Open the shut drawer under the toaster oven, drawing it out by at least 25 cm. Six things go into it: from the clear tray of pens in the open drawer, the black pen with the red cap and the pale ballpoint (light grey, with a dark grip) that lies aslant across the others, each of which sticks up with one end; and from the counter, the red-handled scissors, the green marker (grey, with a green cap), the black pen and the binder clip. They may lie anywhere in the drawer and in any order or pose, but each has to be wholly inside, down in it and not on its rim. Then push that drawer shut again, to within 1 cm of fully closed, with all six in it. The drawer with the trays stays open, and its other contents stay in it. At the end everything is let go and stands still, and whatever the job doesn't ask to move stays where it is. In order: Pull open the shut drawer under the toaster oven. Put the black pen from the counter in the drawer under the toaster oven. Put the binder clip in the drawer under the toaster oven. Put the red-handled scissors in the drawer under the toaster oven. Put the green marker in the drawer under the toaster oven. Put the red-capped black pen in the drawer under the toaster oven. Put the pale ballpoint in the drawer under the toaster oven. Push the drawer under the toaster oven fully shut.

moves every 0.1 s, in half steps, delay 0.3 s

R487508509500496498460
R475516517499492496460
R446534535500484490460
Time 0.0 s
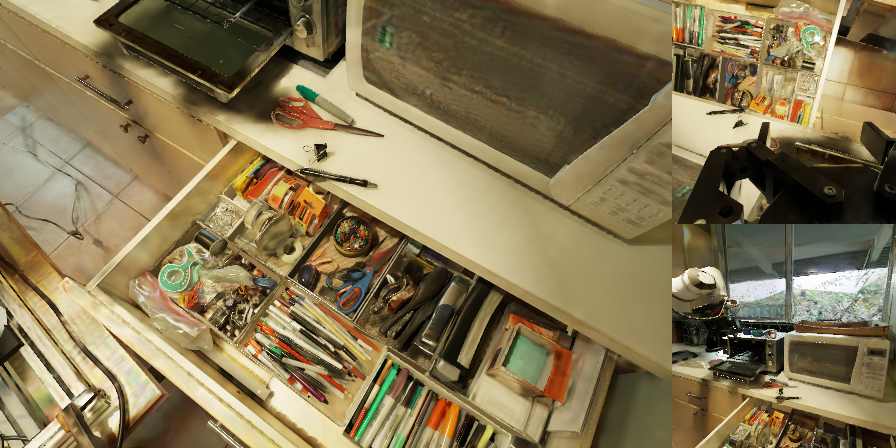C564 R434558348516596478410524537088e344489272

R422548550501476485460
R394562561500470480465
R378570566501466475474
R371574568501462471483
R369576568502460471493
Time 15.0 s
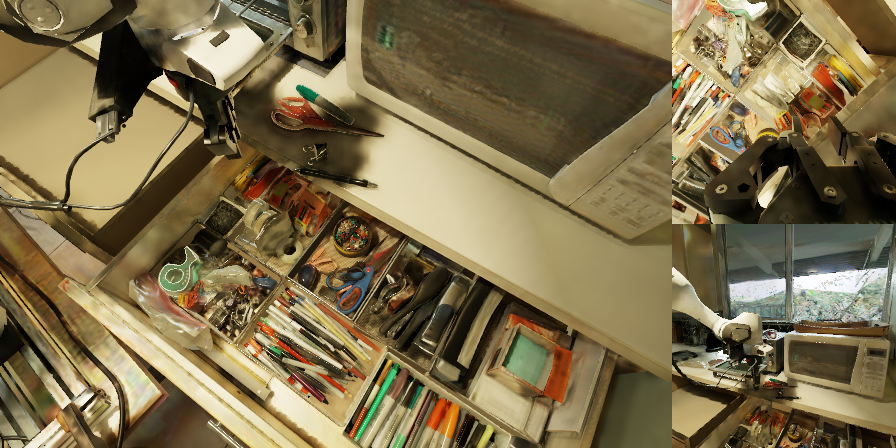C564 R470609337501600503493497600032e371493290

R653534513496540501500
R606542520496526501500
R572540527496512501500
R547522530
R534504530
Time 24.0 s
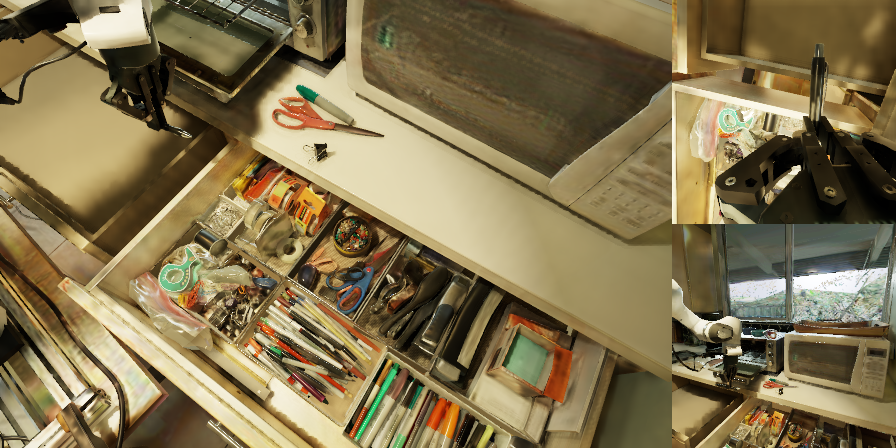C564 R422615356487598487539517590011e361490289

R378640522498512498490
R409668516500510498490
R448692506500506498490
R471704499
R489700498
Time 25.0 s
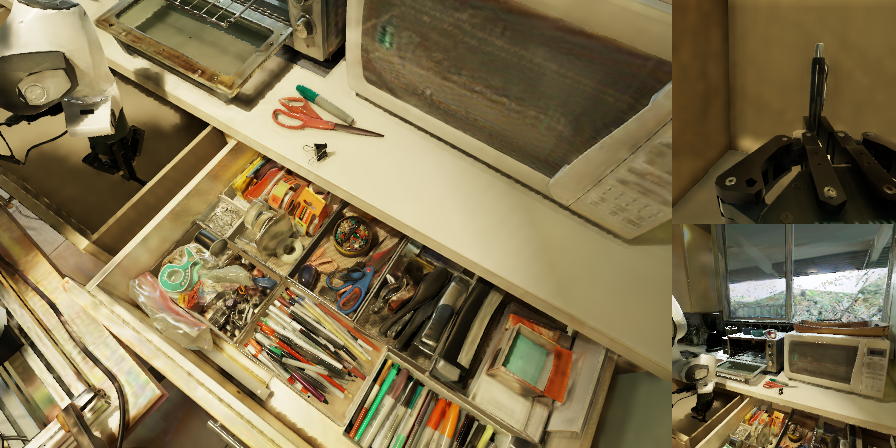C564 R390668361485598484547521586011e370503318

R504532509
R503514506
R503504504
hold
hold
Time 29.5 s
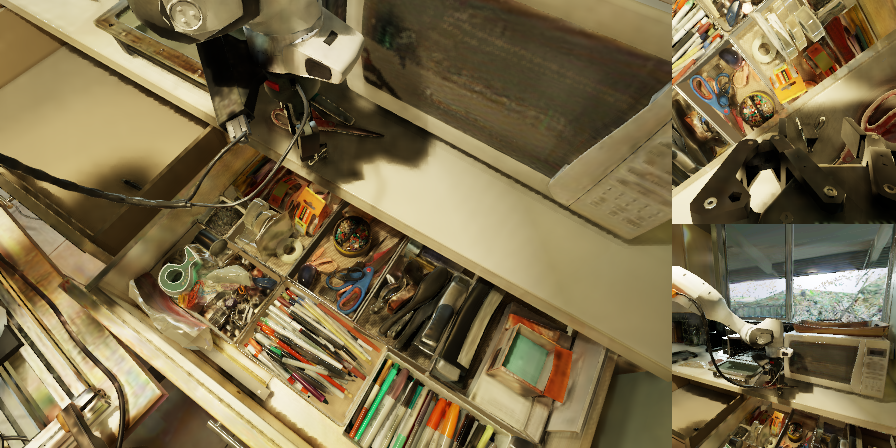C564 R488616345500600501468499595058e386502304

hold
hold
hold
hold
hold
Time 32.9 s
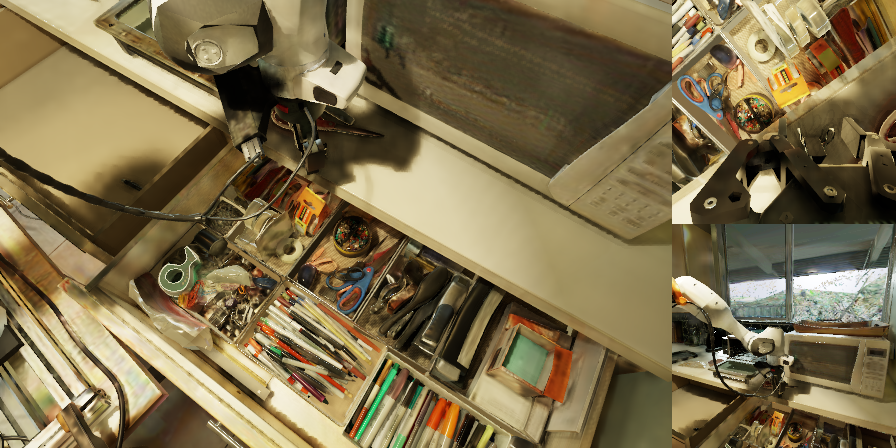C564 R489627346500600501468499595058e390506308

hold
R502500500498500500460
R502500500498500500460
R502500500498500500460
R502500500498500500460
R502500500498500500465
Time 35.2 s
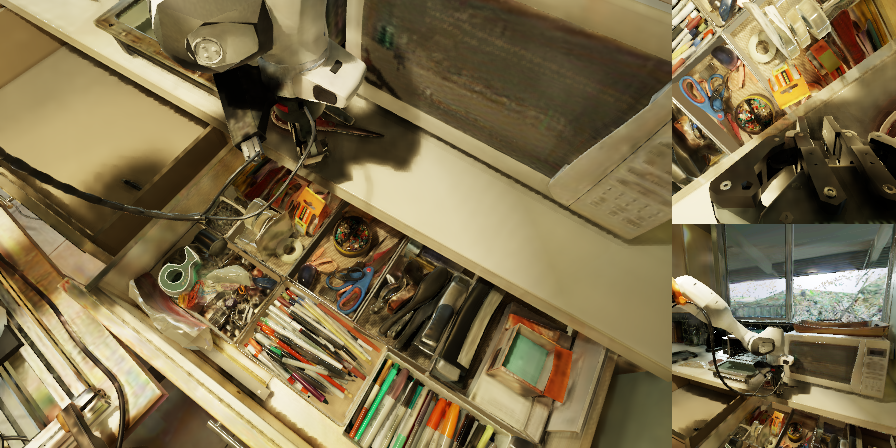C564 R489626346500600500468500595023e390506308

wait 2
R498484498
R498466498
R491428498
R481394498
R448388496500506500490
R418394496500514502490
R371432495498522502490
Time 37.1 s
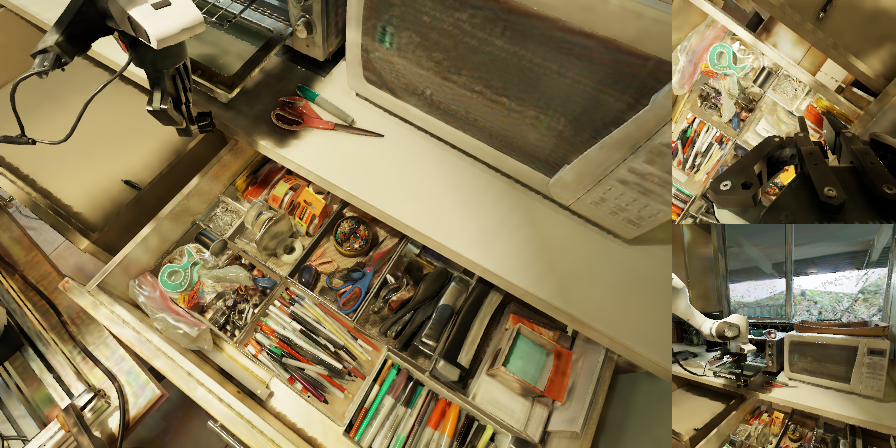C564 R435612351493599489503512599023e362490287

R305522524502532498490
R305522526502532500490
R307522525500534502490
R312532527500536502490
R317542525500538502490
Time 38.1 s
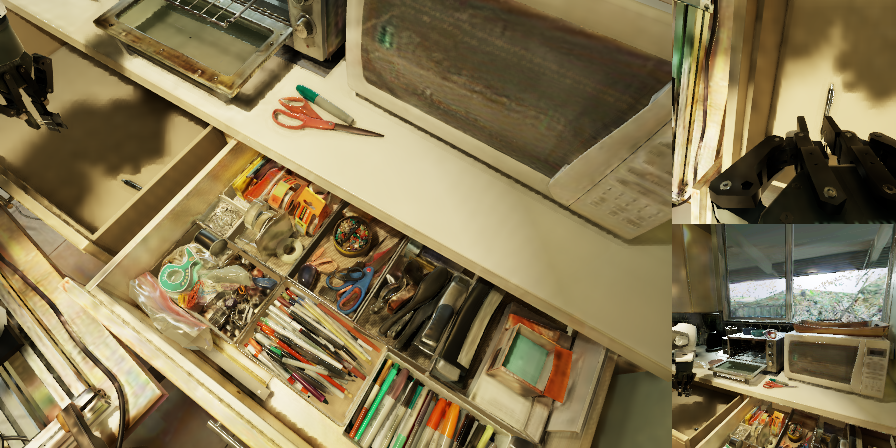C564 R366625364488598484541519589023e349489285

R477700498501506504490
R489690498501506504490
R494678499
R501642506
R504610509
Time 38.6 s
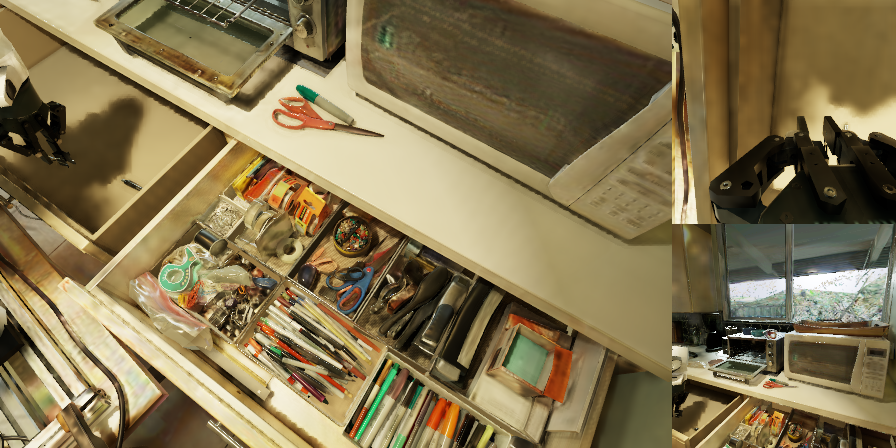C564 R357656364487598485546519587023e356496308

R504576511
R504550511
R506526509
R505510507
R507502505
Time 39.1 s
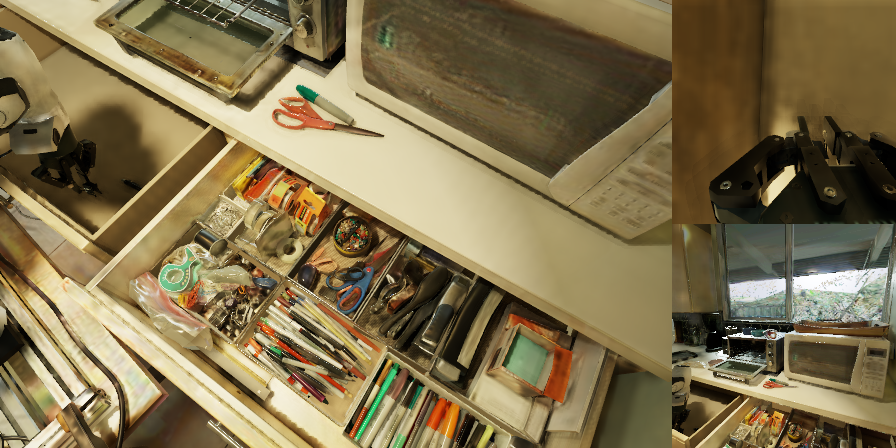C564 R356676364485598484547521586023e363508329

R507498503
R506496501
R506496501
R506496497
R503496495
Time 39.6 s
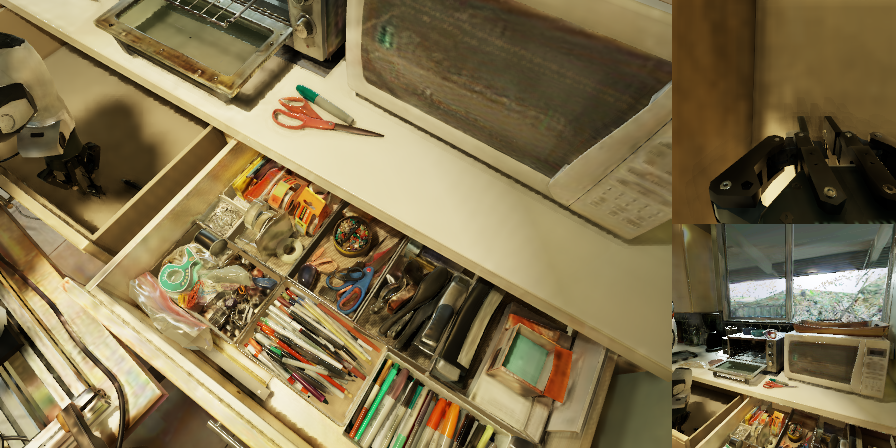C564 R356679365485598484547521586023e364511332

R503496493
R500496492
R501496494
R501496496
R502496500
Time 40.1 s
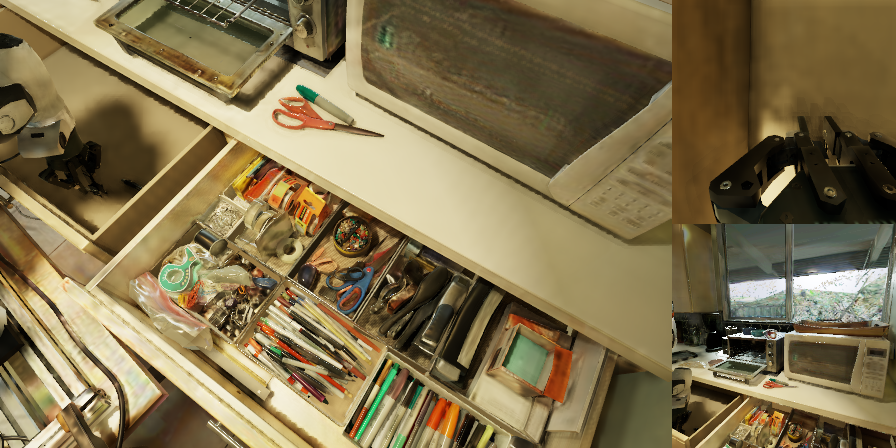C564 R357679365486598486547520586022e364511332

R502494500
R500494502
R500496500
hold
hold
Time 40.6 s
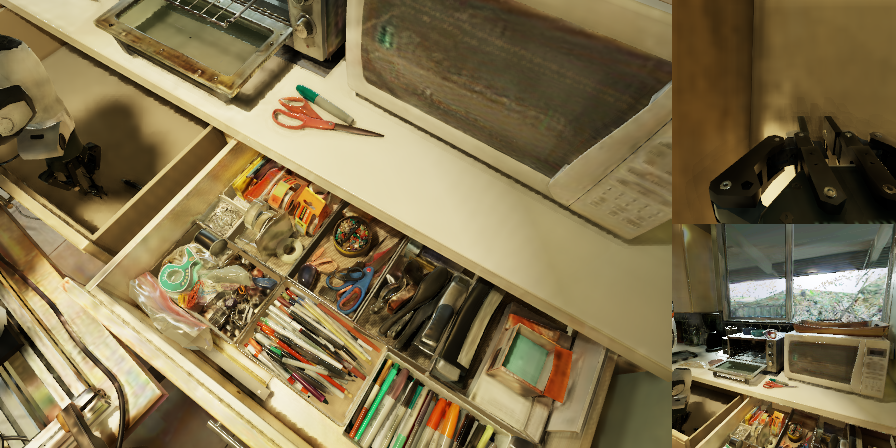C564 R357679365486598486547519586022e364511332

hold
hold
R500500500498500500521
R500498500498500500521
R500480500498500500521
R500462500498500500513
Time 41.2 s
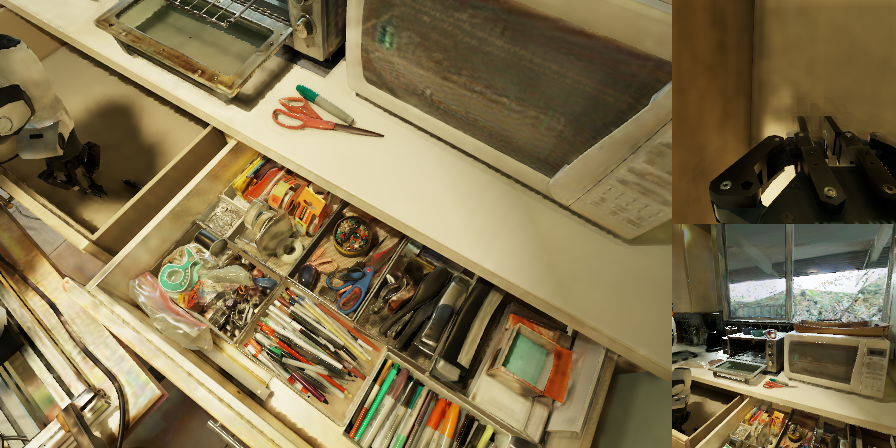C564 R357679365486598486546519586022e364510331

R500420500498500500505
R498384498
R497342496
R495314493
R504298489
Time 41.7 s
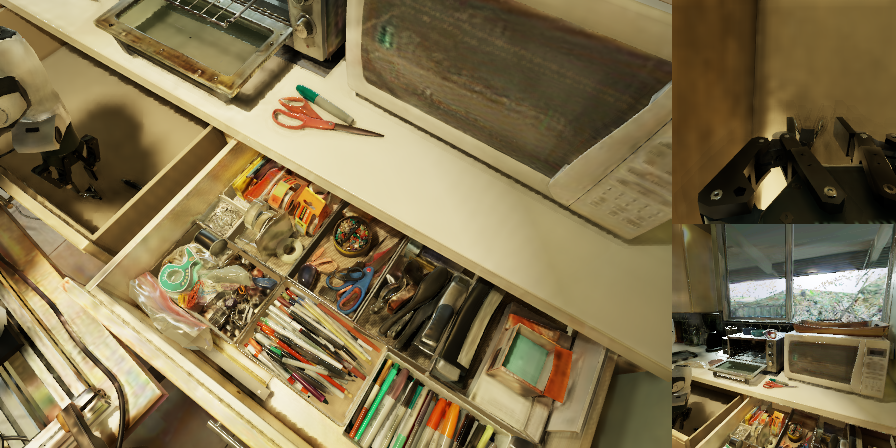C564 R357674365486598485546520587044e362506326

R513294483
R548310474506502499500
R581328468507500497500
R625368459509496496500
R656400455511494492500
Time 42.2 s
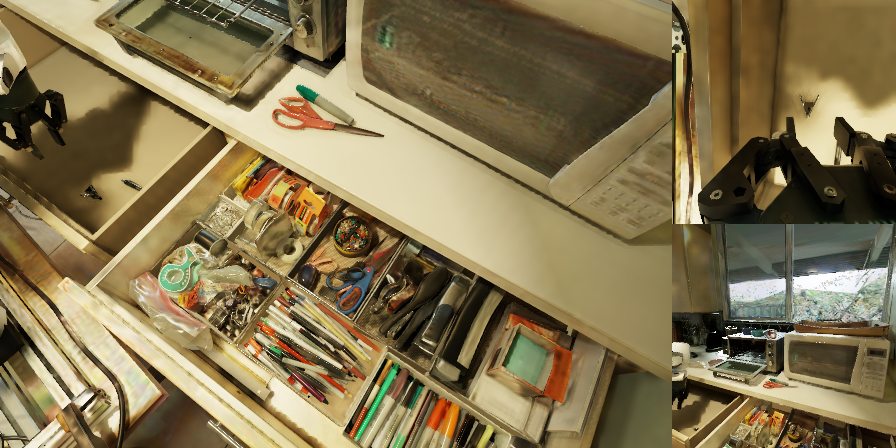C564 R359638366487598484545520587044e352491296

R674438454511492492500
R680462453509490492500
R683476454509490492500
R686480460509490492500
R690478471508490490500
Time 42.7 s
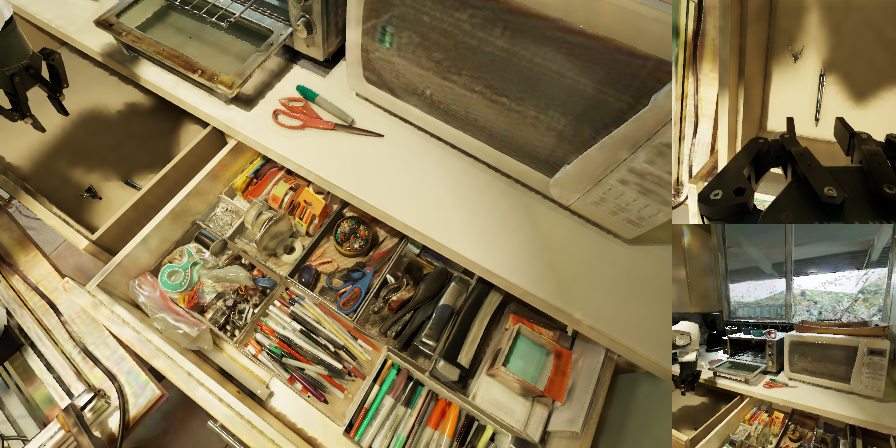C564 R386618359491599492542511590044e347488274

R695480478510490490500
R701484487508490490500
R706490492508490490500
R712494501506490489500
R716498511506488489500
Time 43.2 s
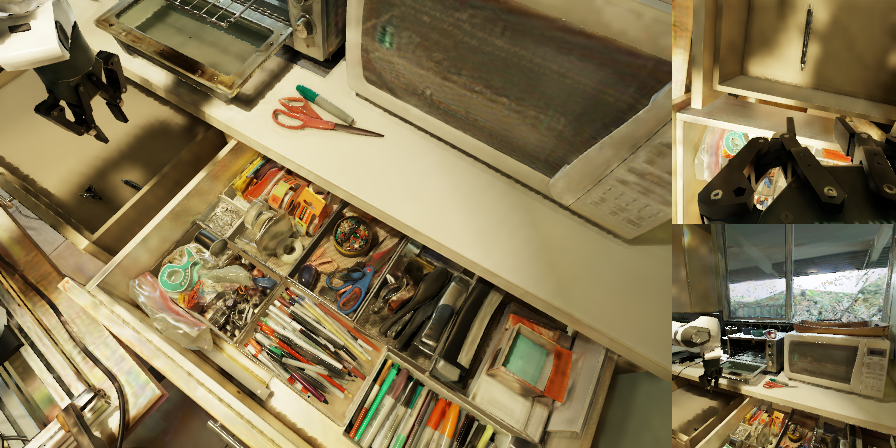C564 R418612350496600499537502593044e351489274

R716500523506488491500
R717502535506490491500
R717506549506490491500
R717508560506490491500
R711518569509490492500
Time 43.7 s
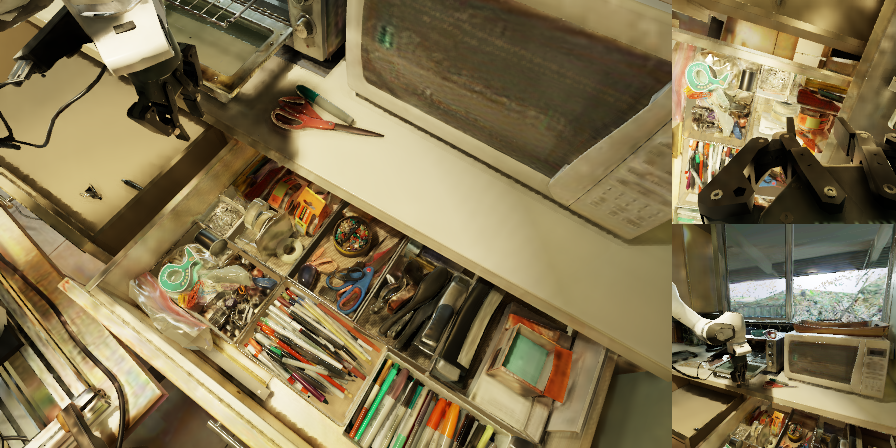C564 R449608349502600506531494595044e361490283

R704526572507490493500
R668552565505492495500
R634576560502494498500
R590582546
R562578537
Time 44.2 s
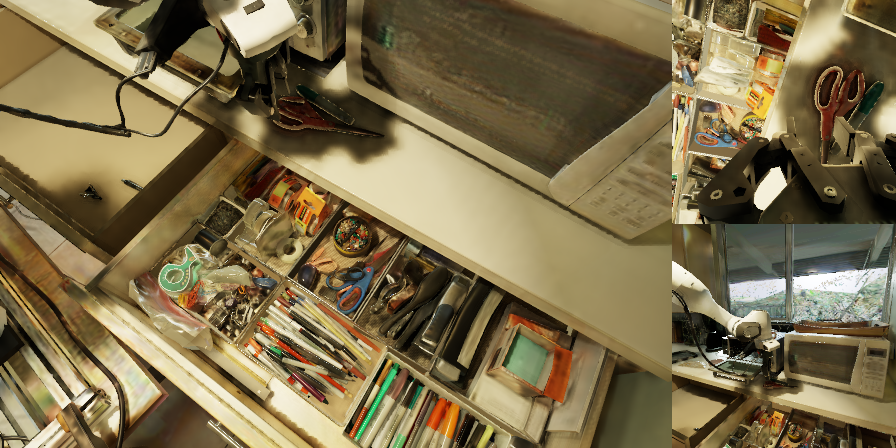C564 R486606358510599513524485596044e378498299

R544556526
R534536520
R527522515
R525516513
R520516508
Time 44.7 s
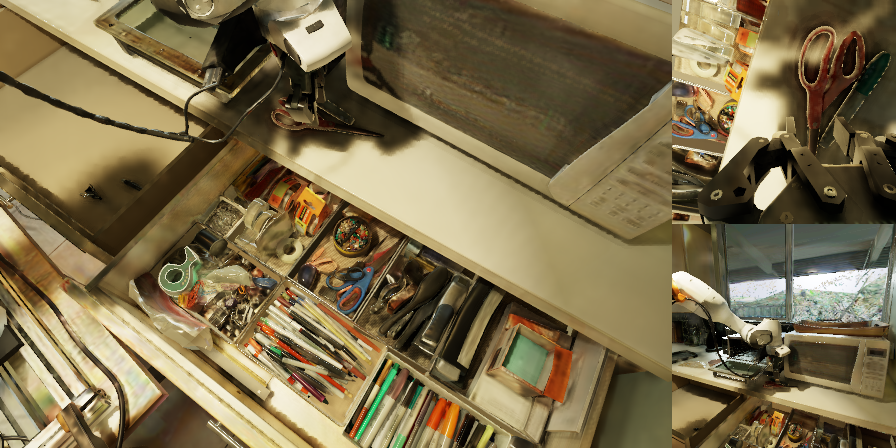C564 R494616362509599512522487597044e388506308

R515514505
R507510505
R503504504
hold
R496496501
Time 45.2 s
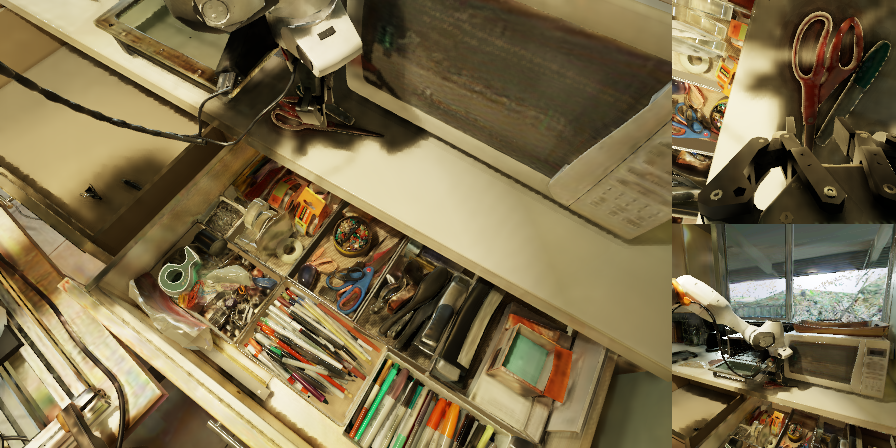C564 R497618363509599513523485596044e391508309

R496496499
R495498497
R495498497
R495498497
R495498497
R495498497
R495498497
R495498497
R495498497
R495498497
R495498497
R495498497
R495500497
R496500499
hold
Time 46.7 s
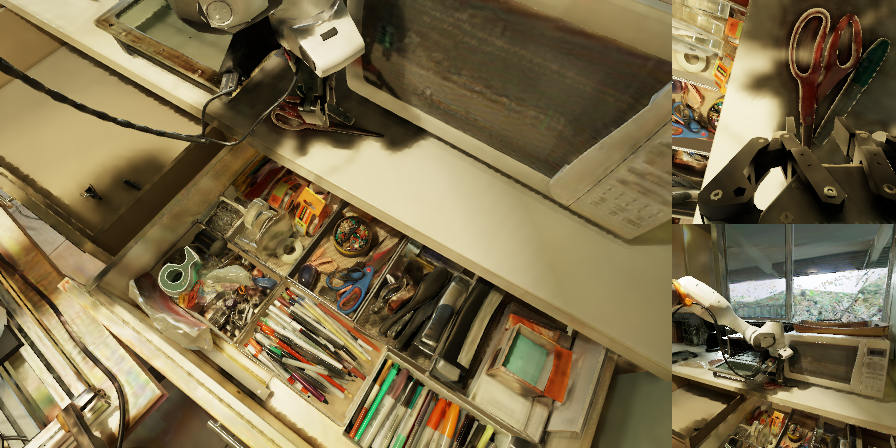C564 R498618364509599513522485596044e391508309

hold
hold
hold
R498506502500498500487
R494510503498496502487
R493516505496494503491
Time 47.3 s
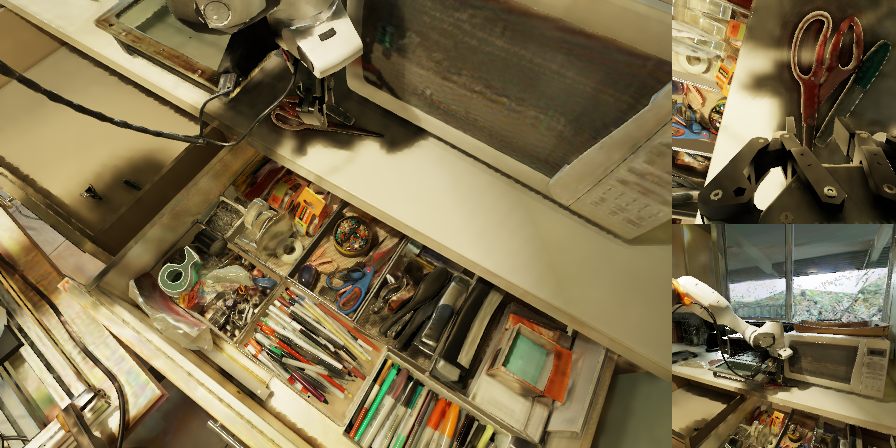C564 R497618364509599513523485596044e391508309

R495514507496494501500
R497518507
R499522506
R503522504
R507526505
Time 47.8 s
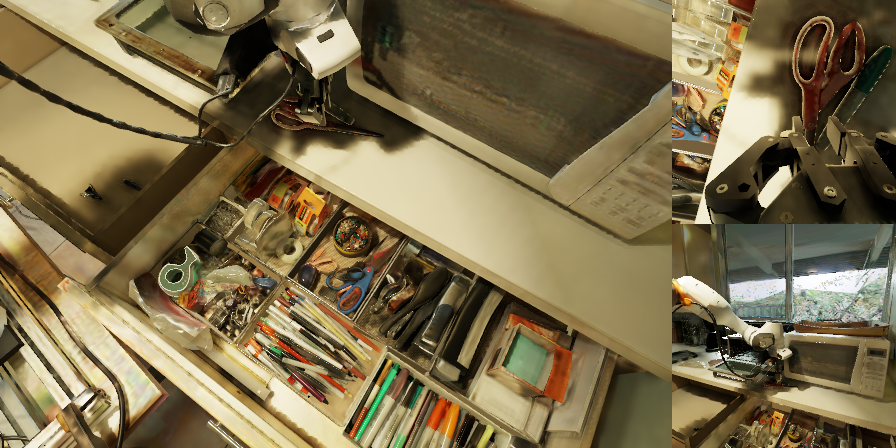C564 R496619364508599513522486597031e391508309

R509528506
R512528508
R512528508
R512528508
R512526508
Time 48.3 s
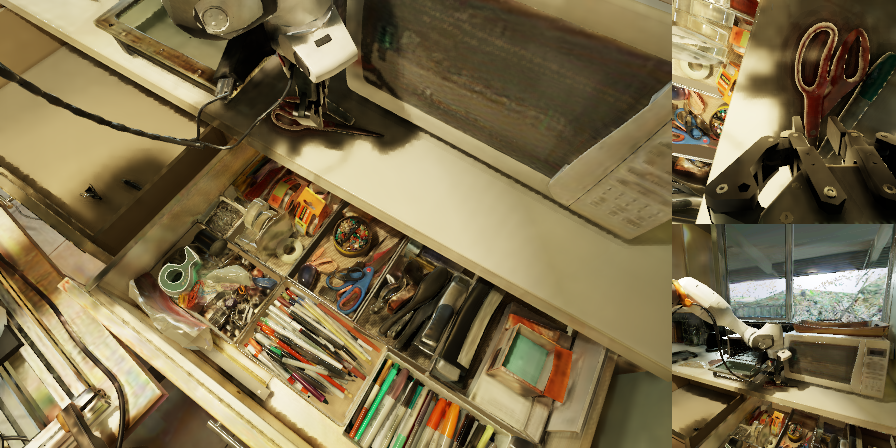C564 R495621364507599512521486597031e391508310

R512526508
R512522508
R512518508
R512514508
R512512508
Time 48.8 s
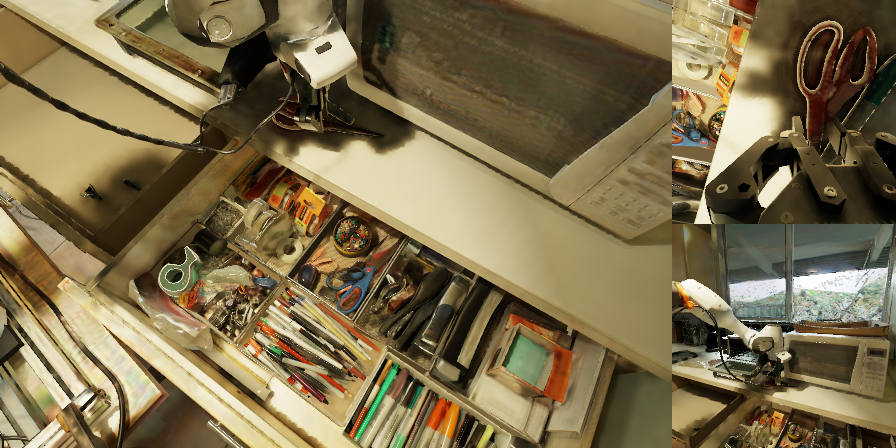C564 R495624364507599512521487597031e392509311

R512510508
R509506506
R509502504
R509504502
R506504501
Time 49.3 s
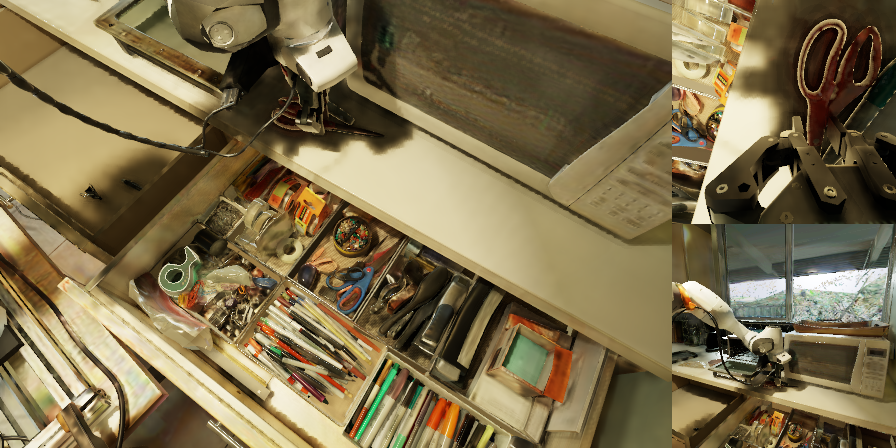C564 R495625365508599512520487597031e392510311

R504504499
hold
R498502498
R497502496
R497502496
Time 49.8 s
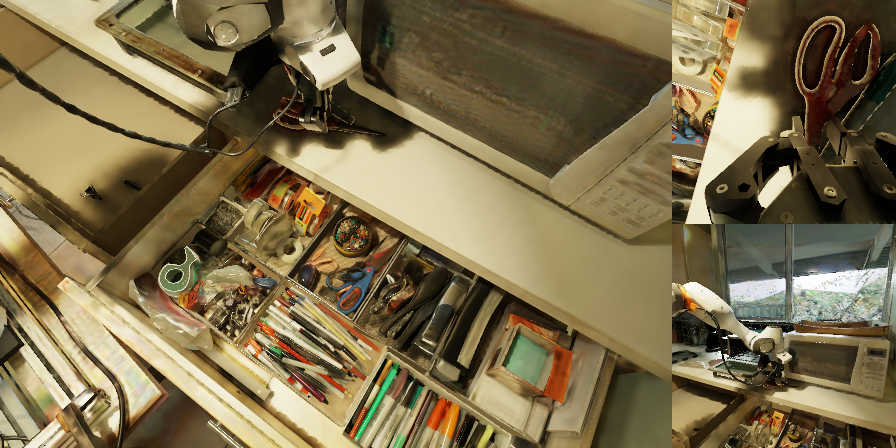C564 R497625365509599512520487597031e393511312

R497502496
R500500498500500502494
R502498500500500502494
R507498497
R511500496
R513502495
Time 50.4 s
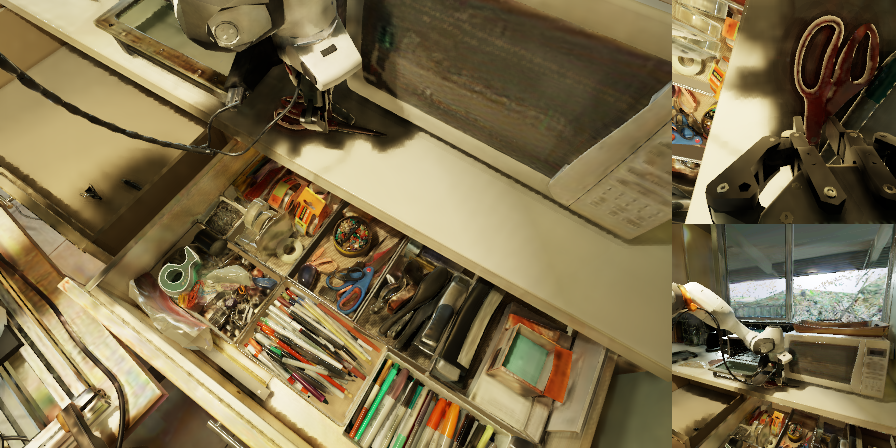C564 R497625366509599513520486597025e393511312

R513502495
R510506498
R506508499
R502508500
R498508500
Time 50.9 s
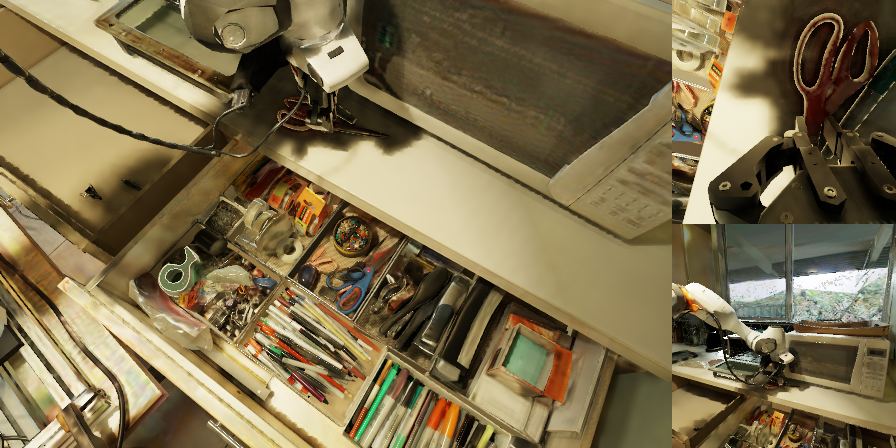C564 R500625365509599513520486597025e394512312

R496508501
R496508499
R496508499
R496508499
R496508499
R496508499
R493508493
R489508488
R486508480
R483506475
R478506470
R475506464
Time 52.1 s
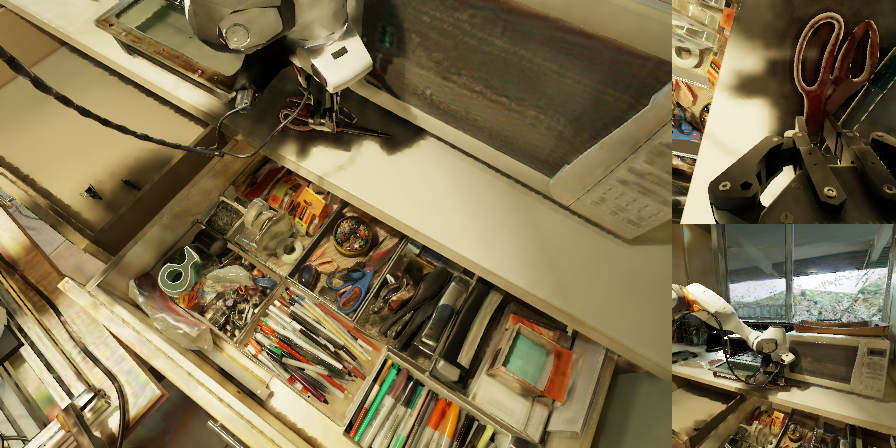C564 R500625365509599513520486597025e395512312

R473490467
R473474467
R488470472491500506500
R504468479483500509500
R507468484485500507500
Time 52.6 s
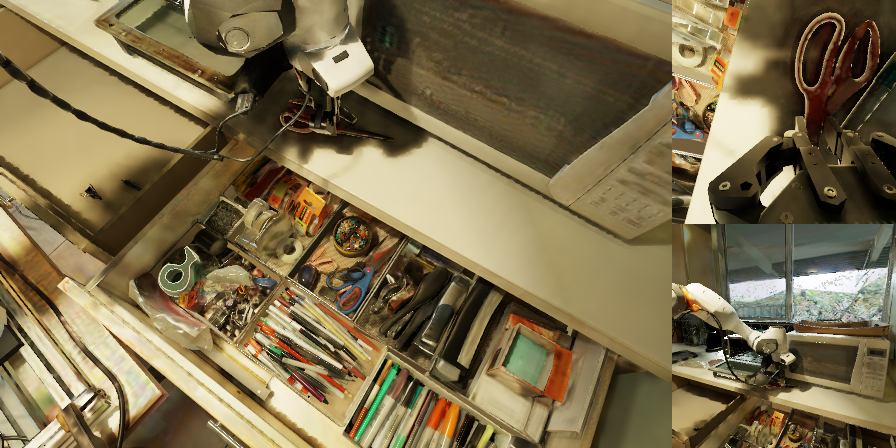C564 R500625363508599513520486597025e395512311

R513472493490502502500
R509482496494504499500
R507486495494504499500
R505486493494504499500
R505482493494504499500
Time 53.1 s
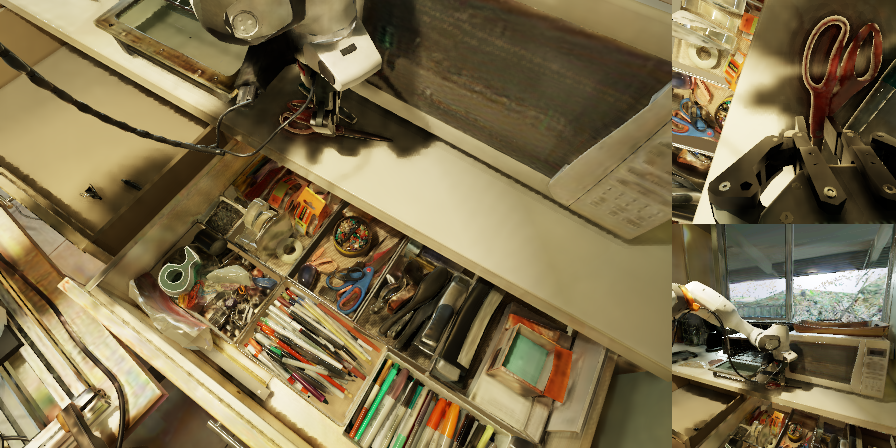C564 R500623361503600509519490598025e396512311

R503484495
R502488498
R498492500
R496496501
R494498501
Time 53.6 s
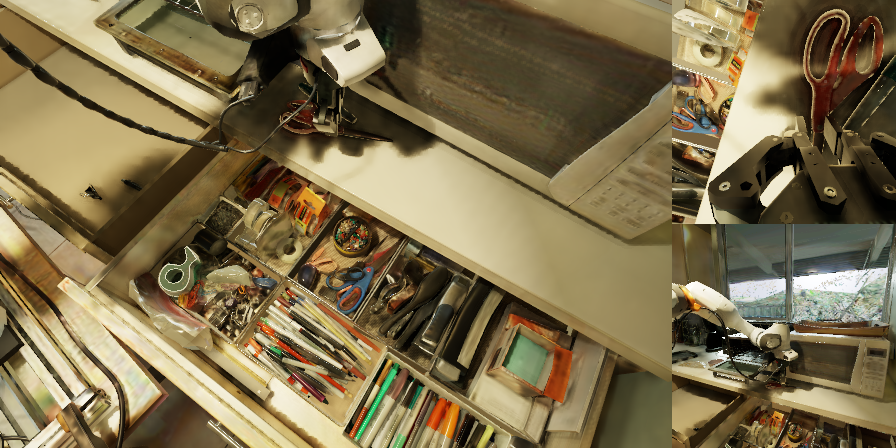C564 R501622360503600507521493598025e396513311

R494500501
R496500499
R497500496
R497500496
R497500496
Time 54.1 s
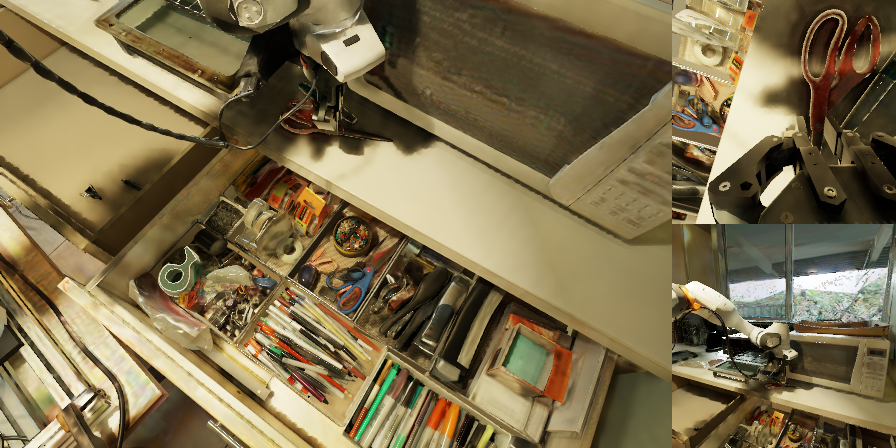C564 R501621360504600506521493598025e396513312

R496500499
R496500499
R496500499
R496500499
hold
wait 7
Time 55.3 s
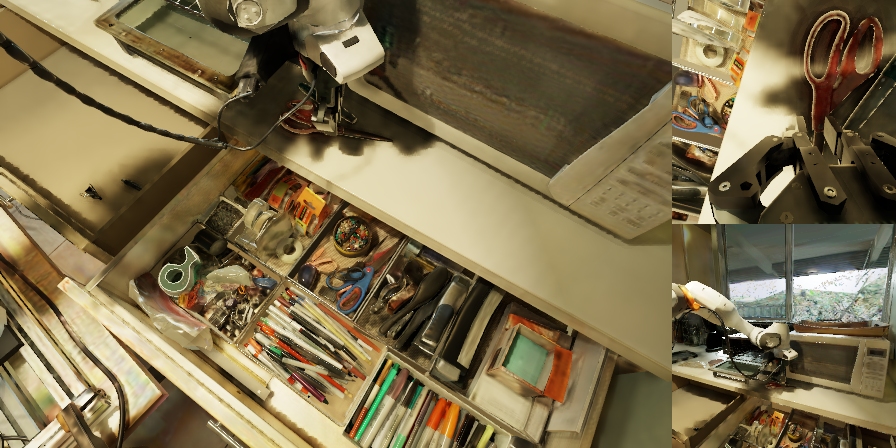C564 R501621360503600506521494598025e395513311

hold
R505502507507500495507
R512504510513502491507
R515506513518504488500
R512504510518504490500
R510508508515502493500
R509510504509500496500
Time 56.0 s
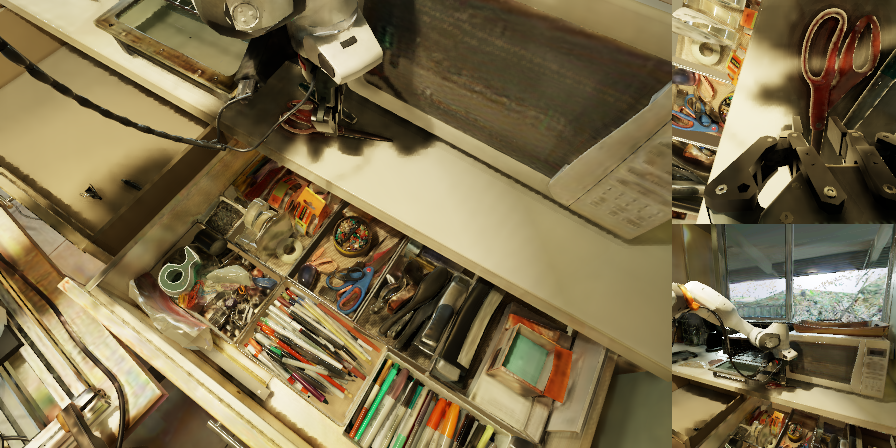C564 R502622361507599509522490597032e395512311

R509512504508500498500
R509516506506500499500
R511518506506500499500
R513520506506500499500
R515522505
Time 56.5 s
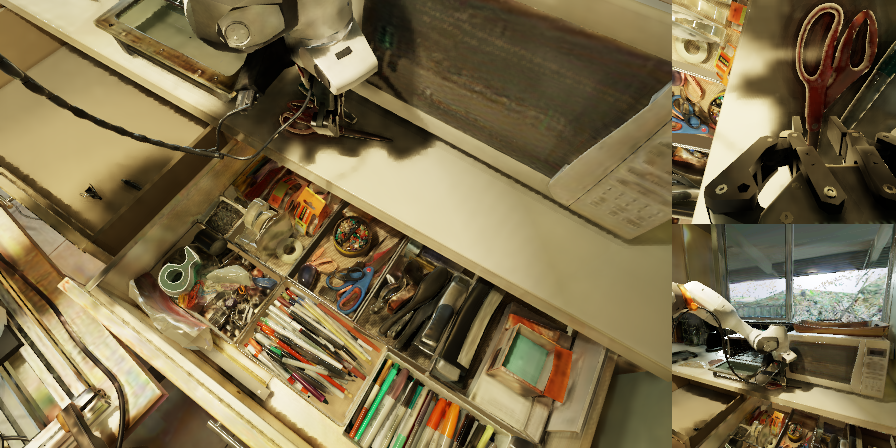C564 R502623361509599512522486597032e395511311

R515524505
R518520507
R518518507
R518514507
R519512504
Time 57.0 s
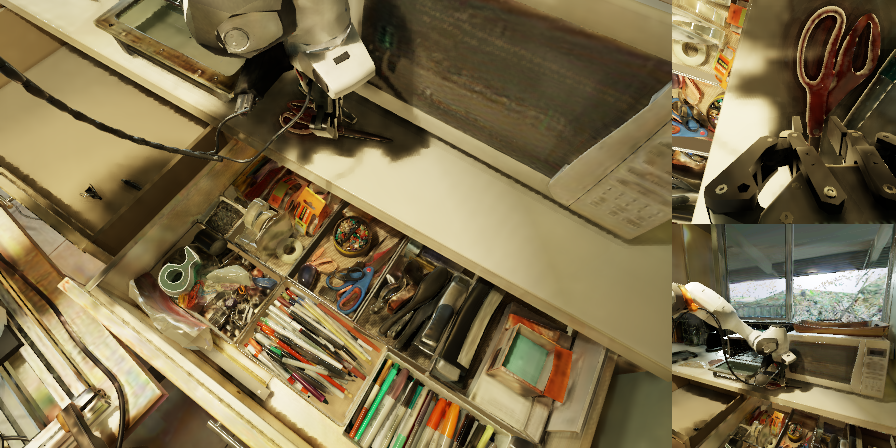C564 R501625362509599513522485597032e395512311

R519512504
R519512504
R517510503
R513508504
R511502506
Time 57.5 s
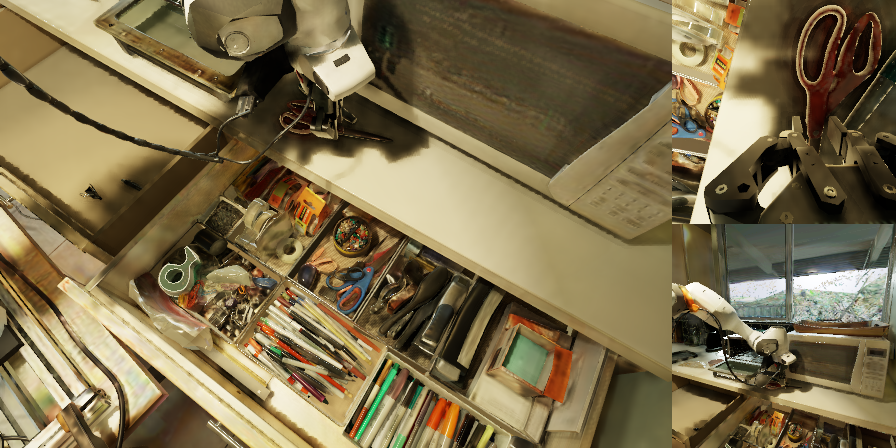C564 R502625362509599514522485596032e395512311

R507500507
R500500500
R500500500
hold
hold
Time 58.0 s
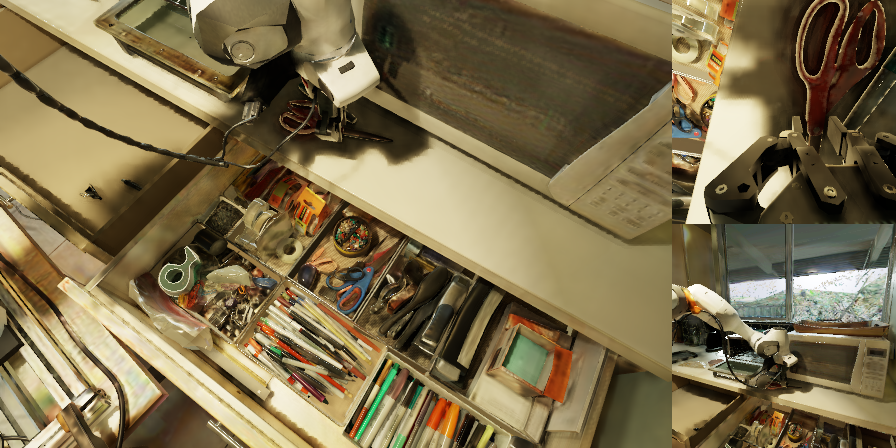C564 R503627362510598515522483596032e397513311

R500498498500500500468
R500496500500500500468
R500496500500500500472
R498498498500500500481
R498498498500500500482
R498498498500500500482
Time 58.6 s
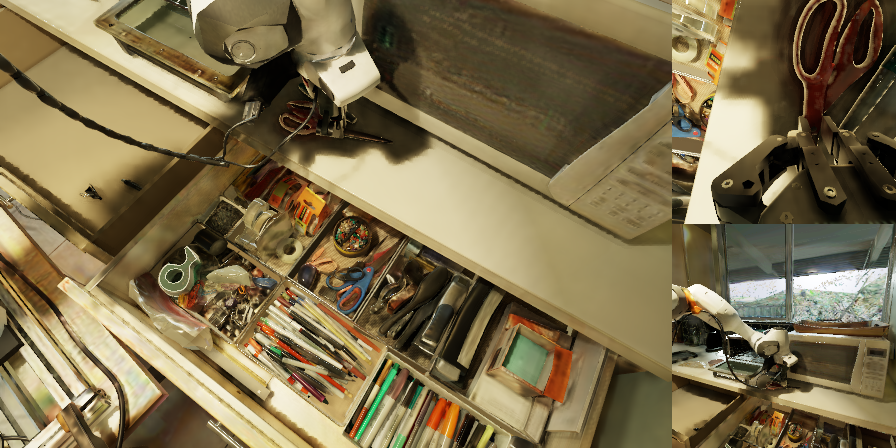C564 R503626362510598515522483596018e397513311

R498498498500500500482
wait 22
R498484498
R497466494
R487428486
R475398478
R439390461495502505490
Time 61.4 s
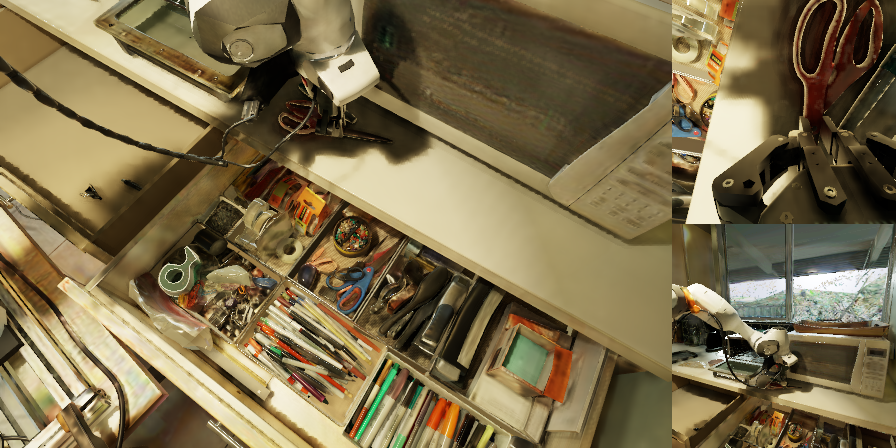C564 R503625362510598516522483596017e396512310

R407394449491504506490
R363428437487508509490
R330460431487510509490
R306486436485512509490
R295498442485512509490
